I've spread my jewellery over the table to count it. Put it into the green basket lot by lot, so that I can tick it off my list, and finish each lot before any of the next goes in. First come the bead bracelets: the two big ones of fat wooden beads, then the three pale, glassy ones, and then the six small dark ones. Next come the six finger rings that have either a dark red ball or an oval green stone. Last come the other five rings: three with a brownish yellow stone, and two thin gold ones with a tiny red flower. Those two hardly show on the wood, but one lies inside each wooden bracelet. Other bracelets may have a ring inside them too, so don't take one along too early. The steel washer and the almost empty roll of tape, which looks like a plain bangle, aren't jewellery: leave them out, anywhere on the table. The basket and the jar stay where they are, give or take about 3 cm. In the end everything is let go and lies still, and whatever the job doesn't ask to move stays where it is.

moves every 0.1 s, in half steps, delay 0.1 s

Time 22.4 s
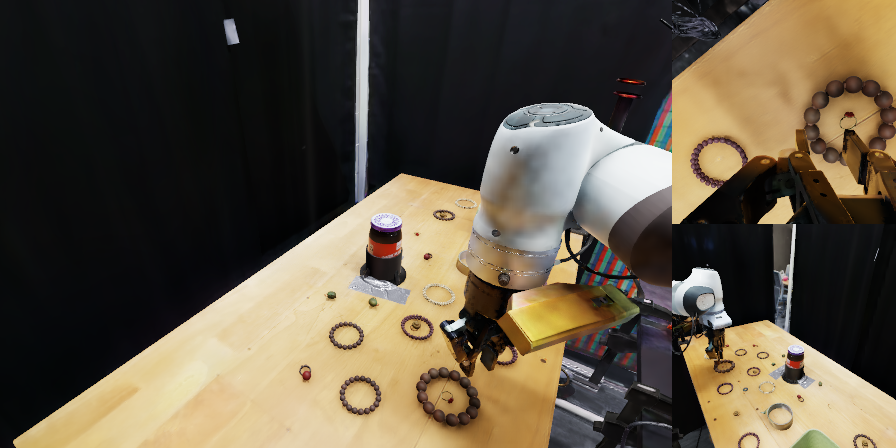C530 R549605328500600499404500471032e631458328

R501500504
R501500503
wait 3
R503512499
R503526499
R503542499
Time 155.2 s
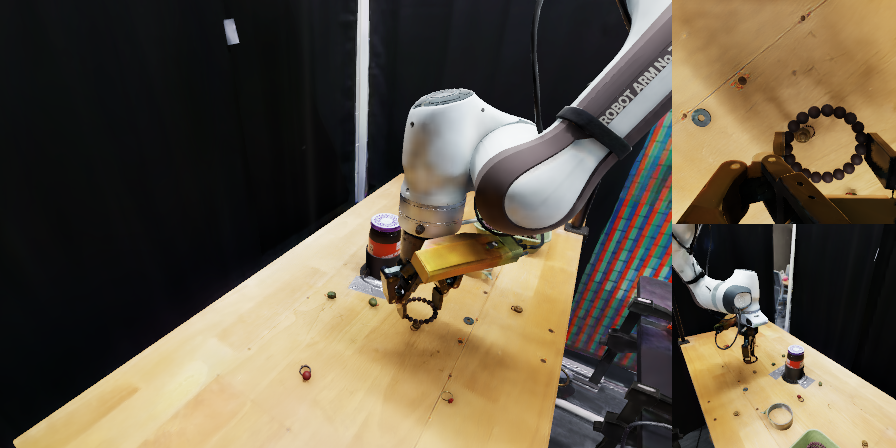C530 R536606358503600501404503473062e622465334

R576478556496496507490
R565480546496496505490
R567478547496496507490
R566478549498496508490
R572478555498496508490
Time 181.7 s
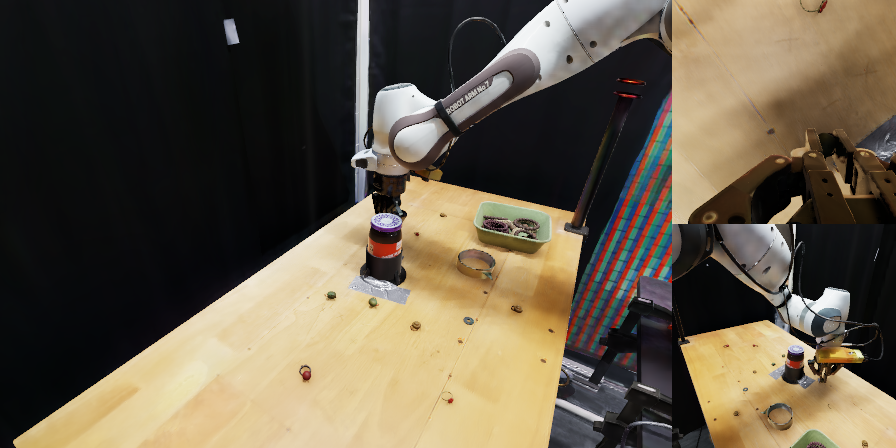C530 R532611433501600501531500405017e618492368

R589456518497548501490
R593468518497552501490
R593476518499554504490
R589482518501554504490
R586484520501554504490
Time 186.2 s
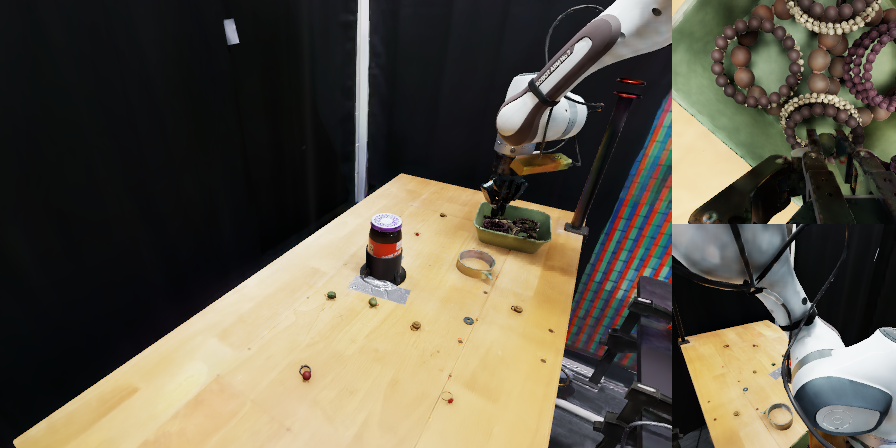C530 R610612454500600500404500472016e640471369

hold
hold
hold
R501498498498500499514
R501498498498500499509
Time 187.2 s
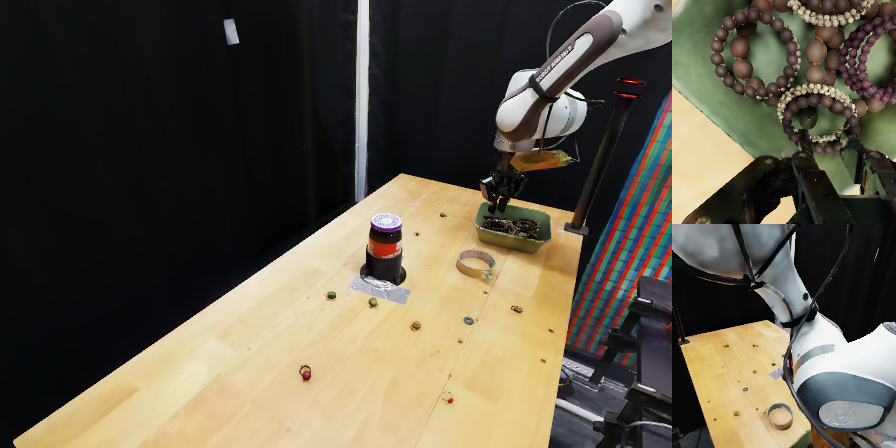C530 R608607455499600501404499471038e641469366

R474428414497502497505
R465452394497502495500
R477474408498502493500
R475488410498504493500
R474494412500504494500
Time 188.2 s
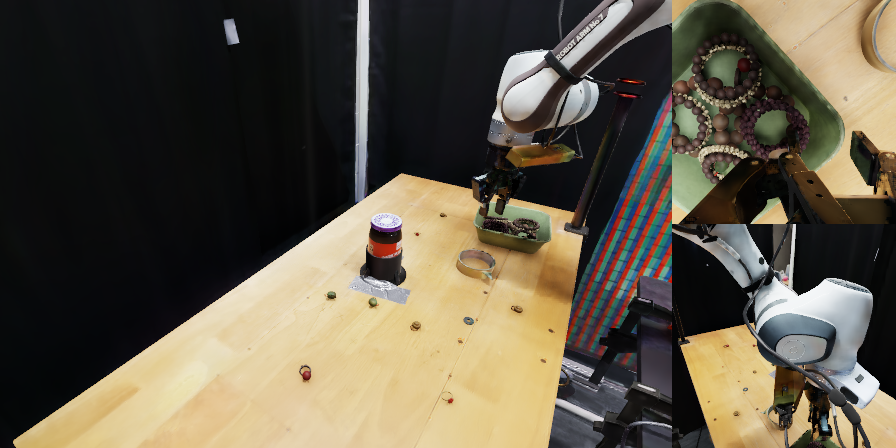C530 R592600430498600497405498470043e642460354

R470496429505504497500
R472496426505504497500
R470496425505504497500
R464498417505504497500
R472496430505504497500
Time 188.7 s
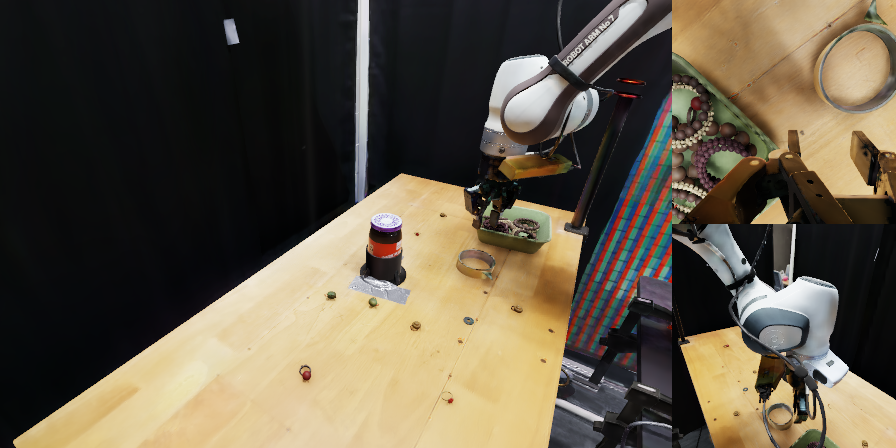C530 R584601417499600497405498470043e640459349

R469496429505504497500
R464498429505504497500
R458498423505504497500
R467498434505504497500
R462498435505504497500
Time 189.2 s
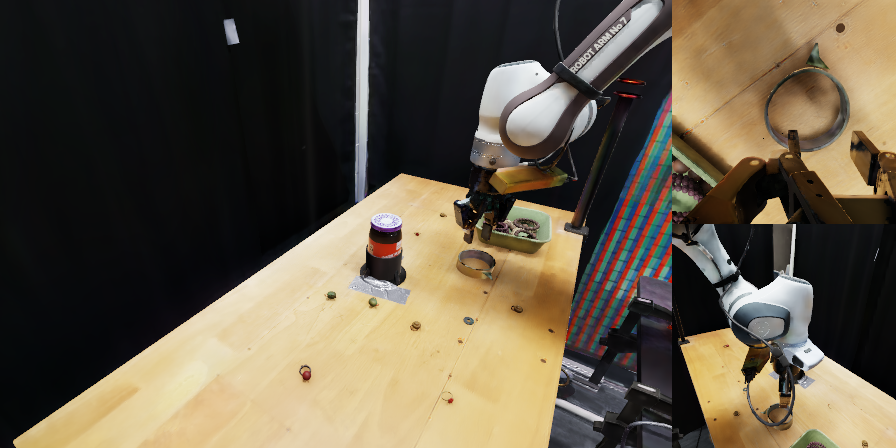C530 R574603403499600497405498470043e638459346

R459498438505504497500
R450500433506504500500
R459500446506504500500
R452504448505504497500
R447508451505504497500
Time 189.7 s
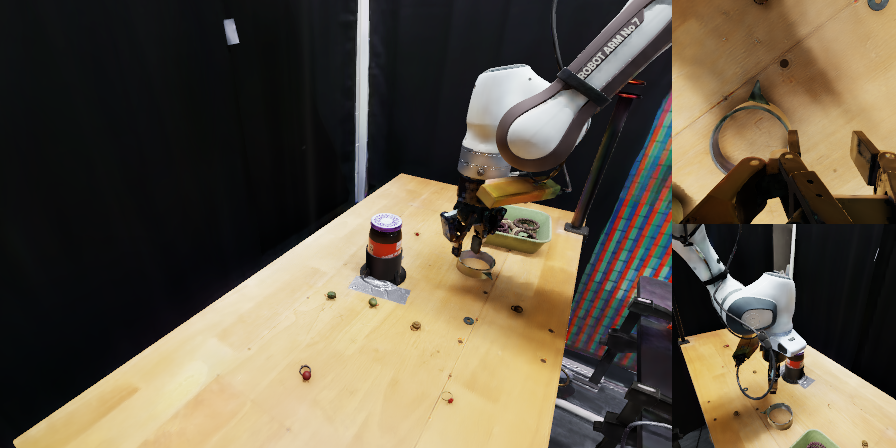C530 R565603393499600497405498470043e635459343

R434510451505504497500
R441510462505504497500
R435512468505504497500
R429514473503504497500
R419516471503504497500
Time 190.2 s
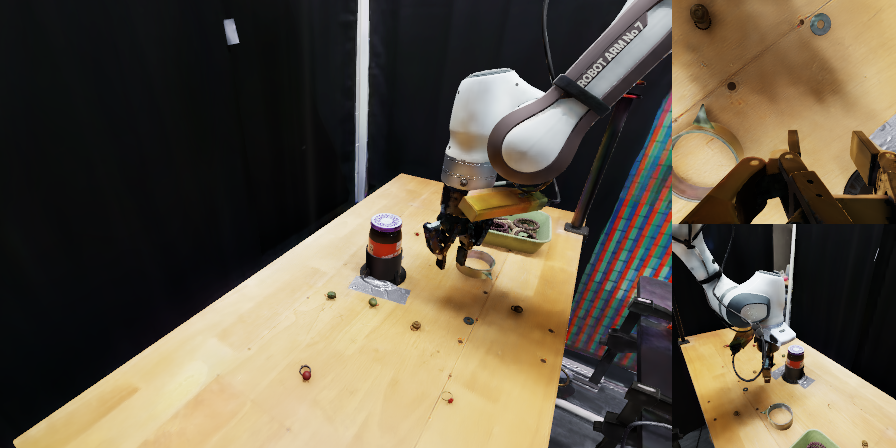C530 R553603385498600498405497470043e630461341

R432514476504504495500
R429514479502502494500
R426514482502502492500
R415512483502504492500
R430512488502504492500
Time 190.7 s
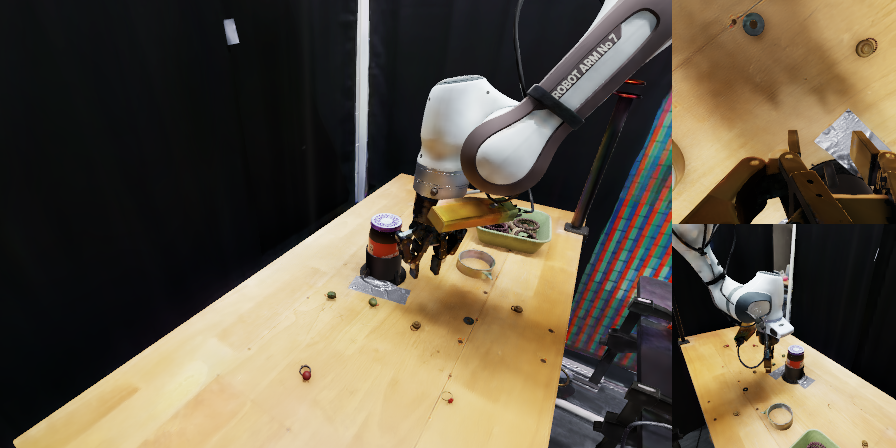C530 R537605380497600498405496470043e623467341

R427516487502504492500
R424518488502504492500
R418518488502504492500
R438516490502504492500
R447528493504504493500
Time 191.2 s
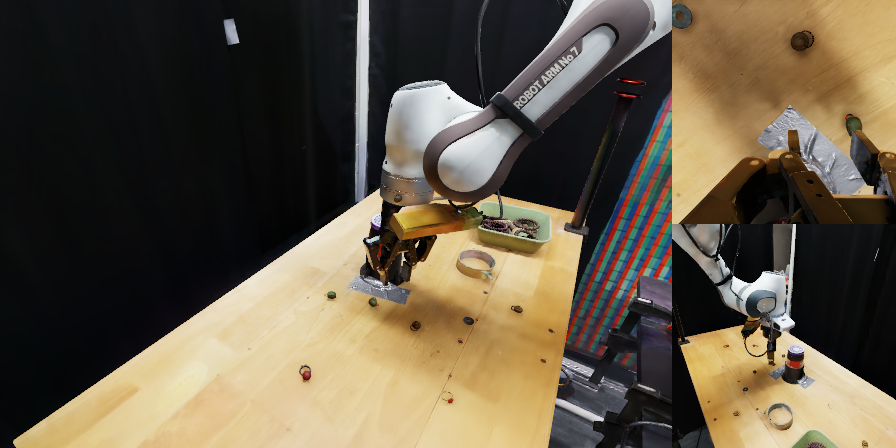C530 R524607377496600498405496470043e616473342

R459536495505504491500
R465540497505502491500
R475532498504502493500
R485532499504502493500
R494528500504504493500
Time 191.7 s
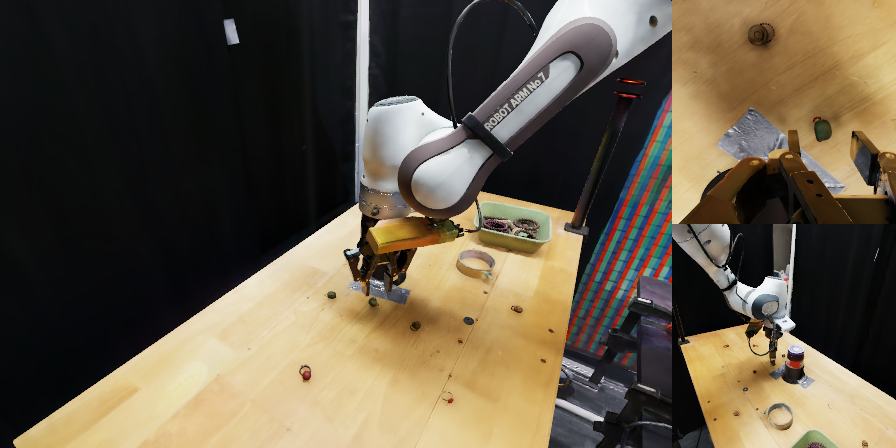C530 R518613376497600498405496470043e611479343

R498526499504504493500
R500524500504504493500
R500518500504504493500
R500518500506502496500
R500520500506502496500
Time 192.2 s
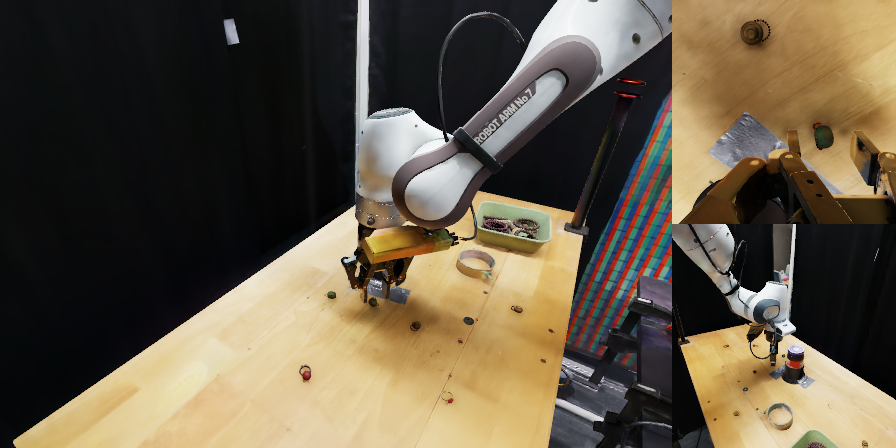C530 R517616376498600497405497470043e609482343

R500522500506502496500
R500518500506502496500
R498514499505502497500
R497508501505502497500
R497506501507502498500
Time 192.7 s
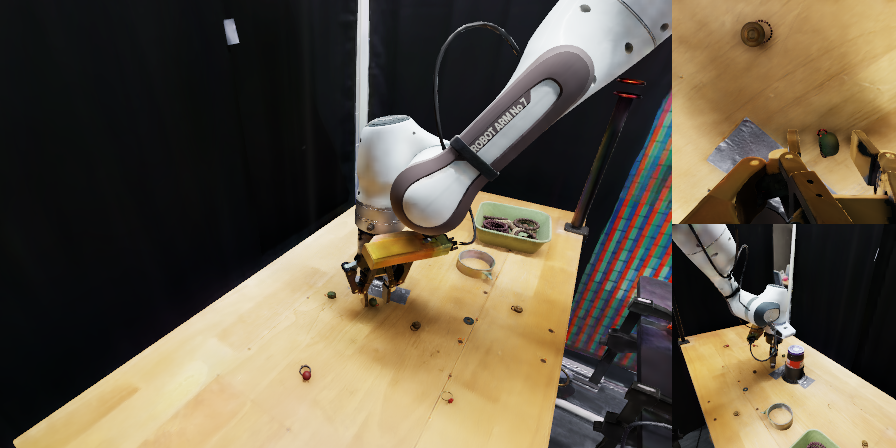C530 R518619376499600497405498470043e608483344

R497504501507502498500
R497504501507502498500
R498504499505502497500
hold
R501502504
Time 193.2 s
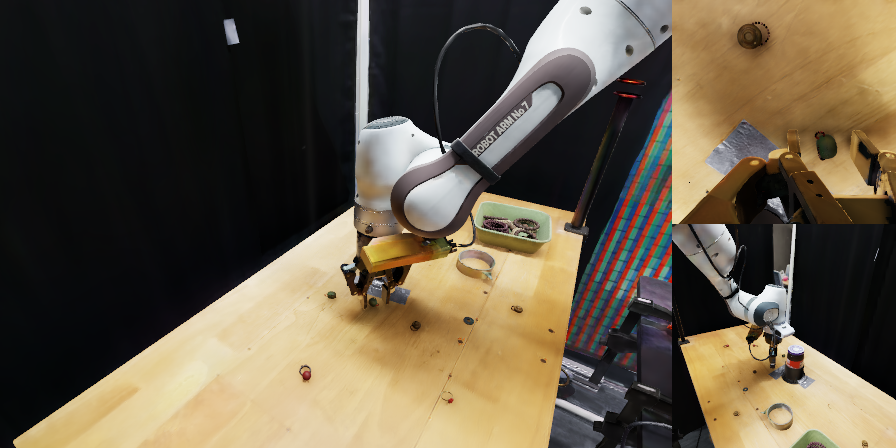C530 R517619375500600499404499471043e608484343

R502500507
R503500505
hold
hold
hold
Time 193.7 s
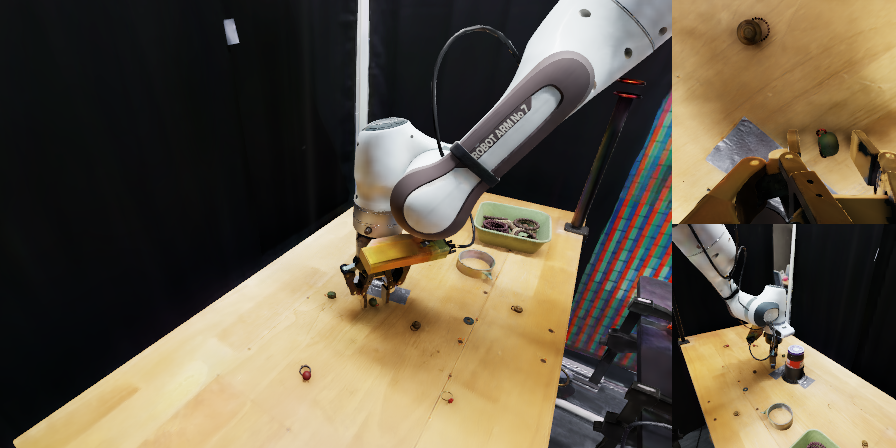C530 R518619376500600500404500471043e607484343

hold
R501500498500500500460
R500500500500500500460
R500500500500500500460
R500500500500500500470
R500500500500500500481
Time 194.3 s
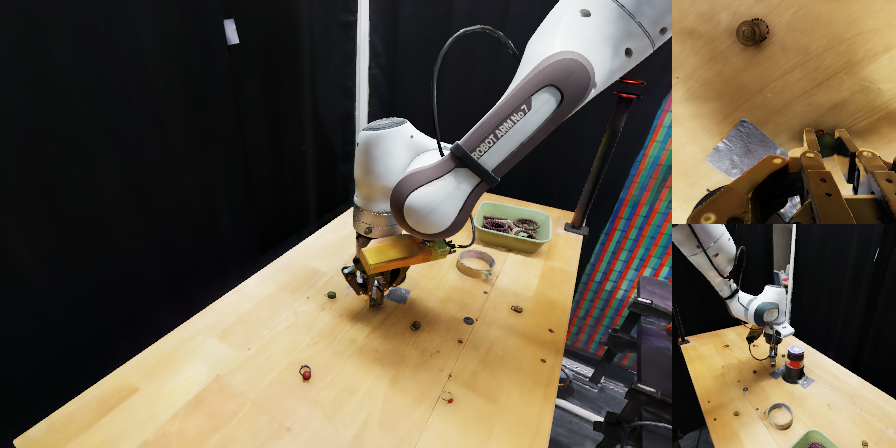C530 R517619376500600500404500471016e607484343

R500500500500500500484
R500500500500500500484
R500500500500500500484
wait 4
R500484500
R500468500
R506438502
R514408502
R546386515
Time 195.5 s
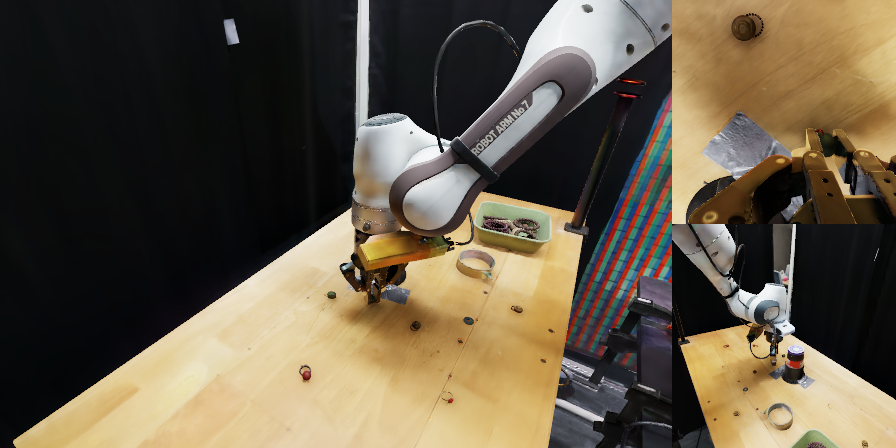C530 R516615377498600500404499471016e609481342

R580376526
R607400533
R622428533495498496490
R627452531495496496490
R600472516495496496490
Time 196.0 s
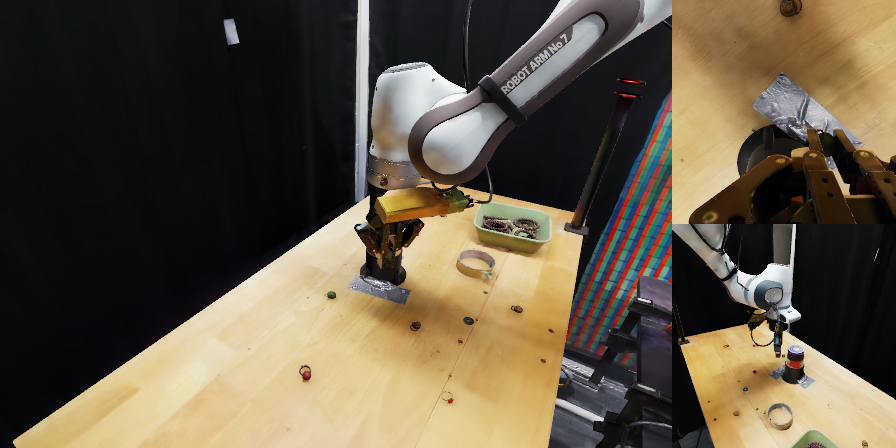C530 R527599385499600502404500473016e618471342

R594480514494496498490
R591484517496494501490
R598486523495494503490
R578486519497496503490
R580486520496496505490
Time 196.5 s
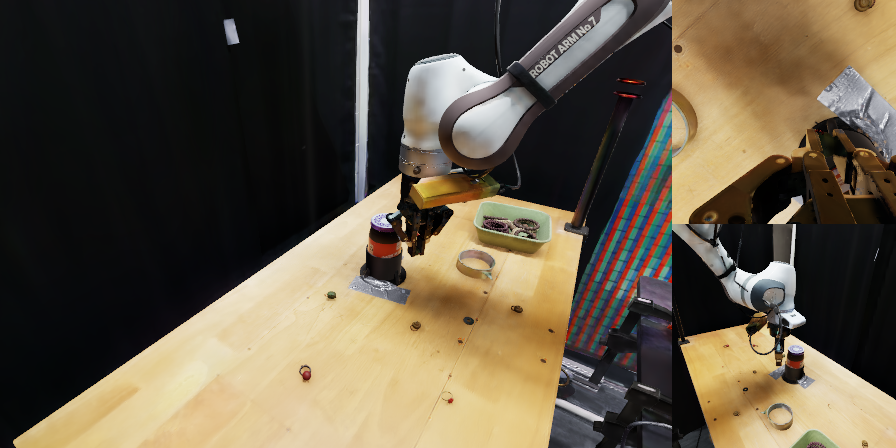C530 R542598392502600501404502473016e625465343

R582484520496496505490
R592486526496496505490
R574486518496496505490
R578484519496496505490
R580484520496496505490
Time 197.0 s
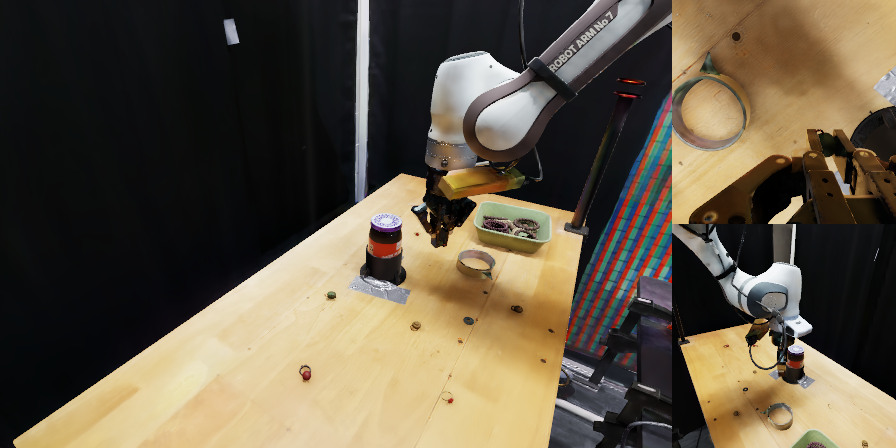C530 R556598399503600501404503473016e631461344

R589484525498496506490
R572486517498496506490
R574486518498496508490
R578486519496496507490
R589486525496496505490
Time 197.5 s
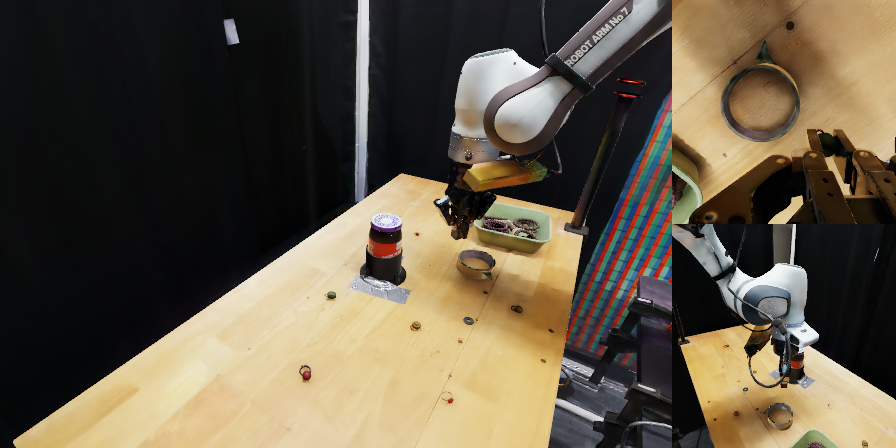C530 R567598405502600501404502473016e636459344

R572486517498496506490
R573486520498496506490
R576486519498496506490
R584486525498496506490
R568486518498496508490
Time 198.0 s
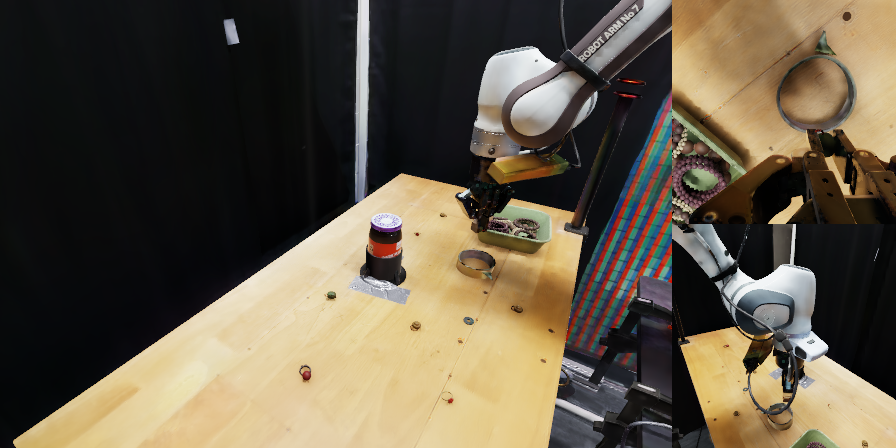C530 R581597412503600500404503473016e641457345

R570486519498496508490
R573486520499496508490
R584486525500496506490
R566488517500496506490
R570490519500496506490
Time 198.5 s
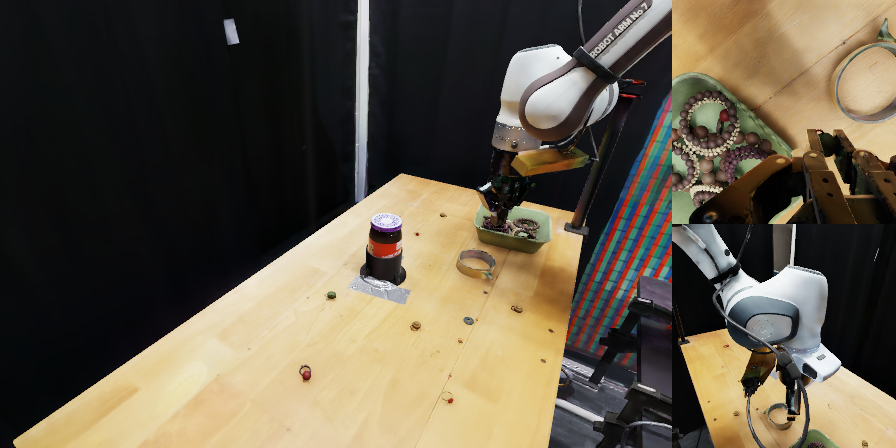C530 R594597418503600500404502473016e645455346

R571492521500496506490
R582494527498496506490
R566494517498496506490
R566504517500496506490
R565514515500496506490
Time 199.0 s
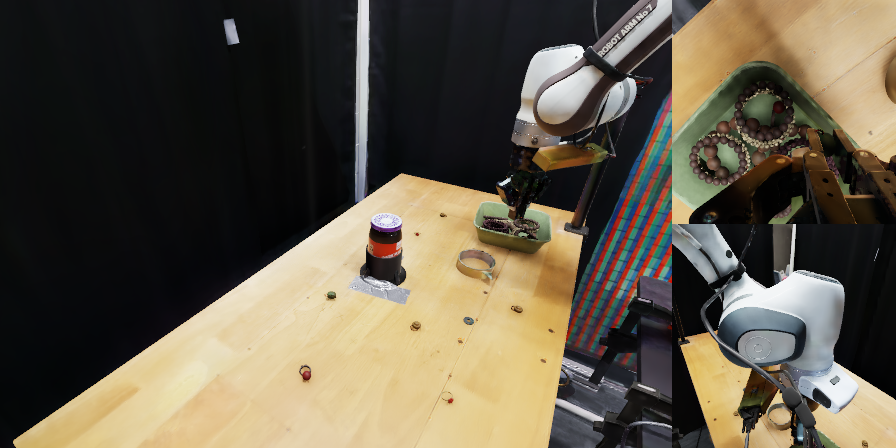C530 R607597425503600500404503473016e648455347

R565520515500496506490
R555532512500496506490
R542540507500496506490
R528544503500496506490
R517534499
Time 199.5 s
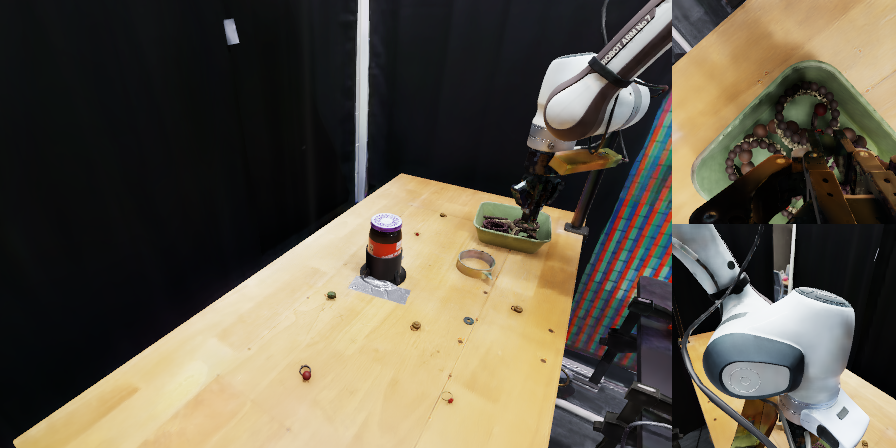C530 R616602427502600500404501473016e649456350

R509530497
R504526495
R502524494
R502522492
R502516494
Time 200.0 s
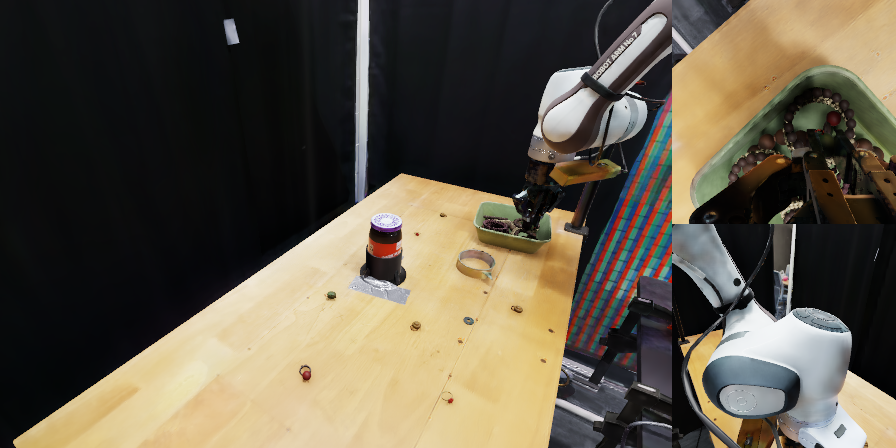C530 R617607427502600500404502472016e647458353

R502516494
R502516494
R502518492
R502516494
R500510494
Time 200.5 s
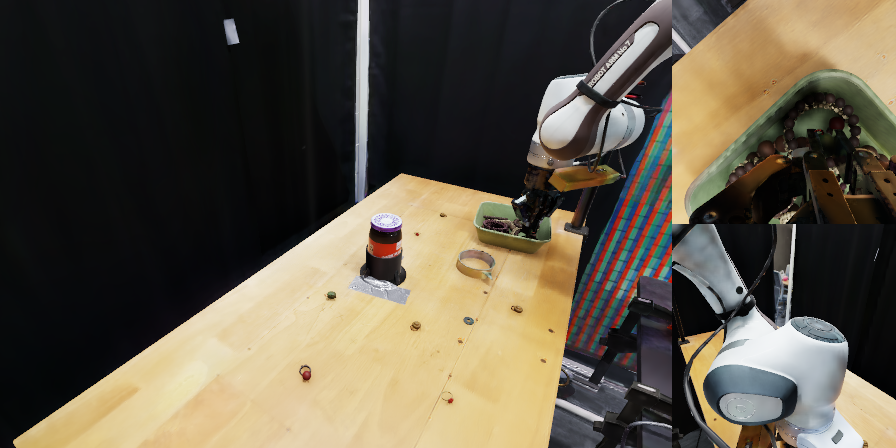C530 R618610427502600500404502472016e646459354

R500506494
R499502496
R499500496
R501500496
R502500494
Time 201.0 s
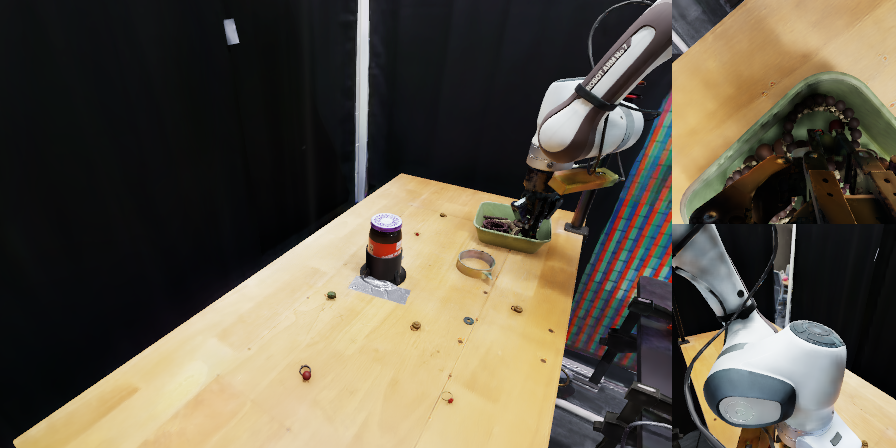C530 R617611427501600500404500472016e646460355

R504498495
R501498496
R499496496
R499494497
R499494497
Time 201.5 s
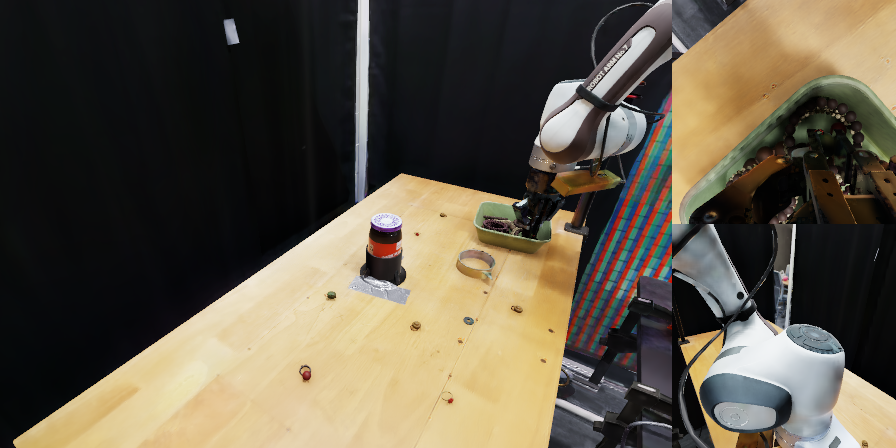C530 R618612427499600500404499471016e646459356

R501494498
R501496498
hold
hold
hold
hold
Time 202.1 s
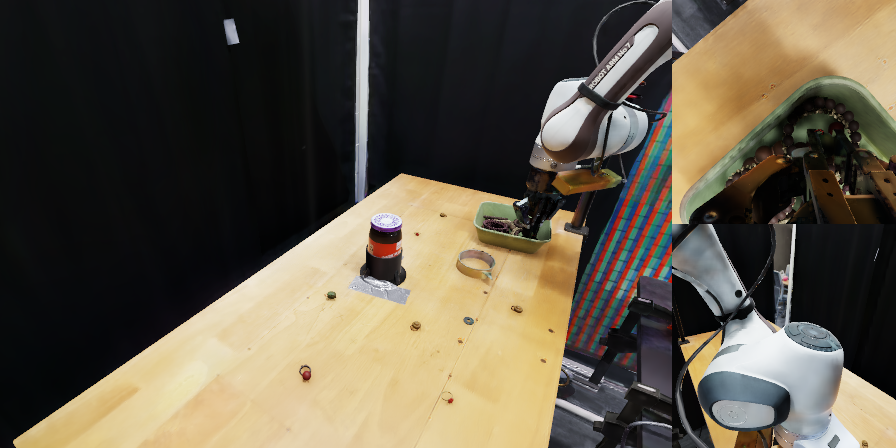C530 R618611426499600500404499471015e647459355

hold
R500498500499502497514
R500498500499502497509
R501482498499502497509
R501468496
R490440486499502497519
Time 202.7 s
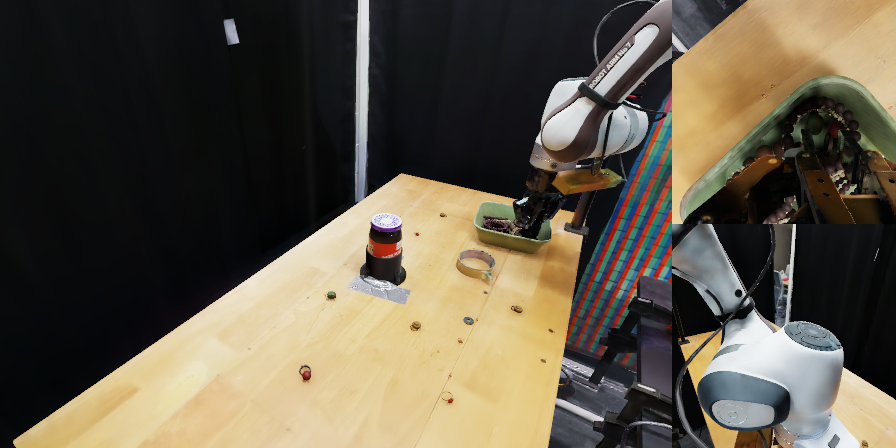C530 R617610427499600500404499471024e647458353

R480418472499500497519
R455424456499500497516
R440436447499502497506
R429454439
R448474452
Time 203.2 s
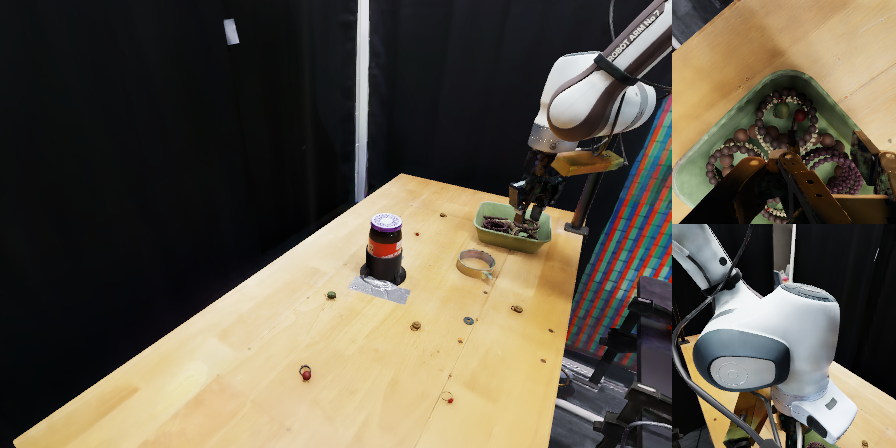C530 R609598422498600501404498471044e650454346

R445488455
R440496457497502495500
R429498454497502495500
R440498464497502495500
R435498466497502495500
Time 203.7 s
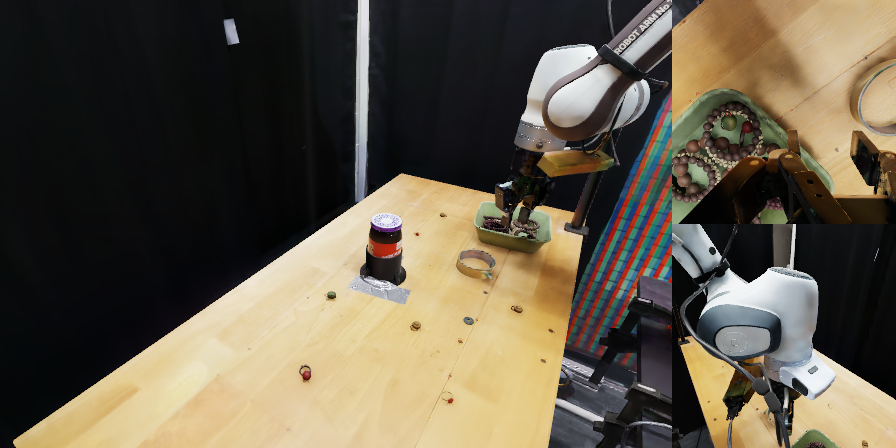C530 R595596412497600500404497471044e649453342

R431500467498502493500
R421502464498502493500
R435504473498502493500
R431510473498502493500
R427512472498502493500
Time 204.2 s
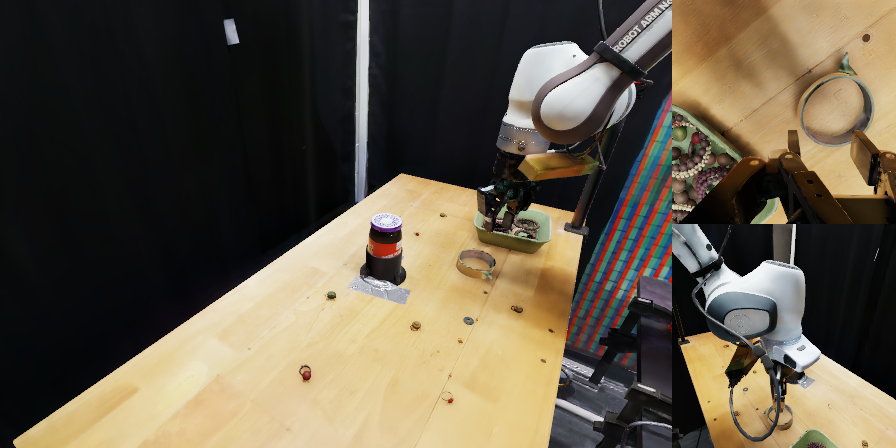C530 R584595406497600500404497471044e647453341

R418514469498502493500
R430514475498502493500
R428514474498502493500
R425514473498502493500
R415514470500502494500
